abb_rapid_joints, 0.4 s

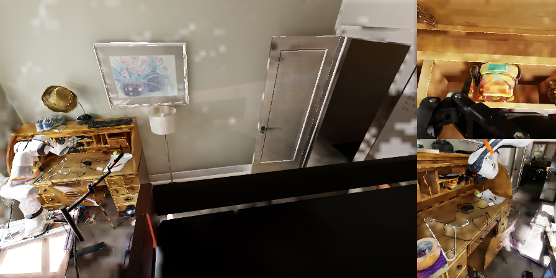R joints -28 35 16 -105 25 188 -35, 776 -232 230, 72 -15 -68, 19 98 -2, 84. Camera -1436 -919 1466, 79 -31 -53, -37 -93 0
MoveAbsJ [-28.1,35.3,16.4,-105.1,25.2,187.8,-35.0], vmax, fine, tool0;
g_MoveTo 84.3;

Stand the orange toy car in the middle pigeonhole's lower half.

MoveAbsJ [-28.9,34.1,17.6,-107.0,27.0,189.2,-37.1], vmax, fine, tool0;
g_MoveTo 84.4;
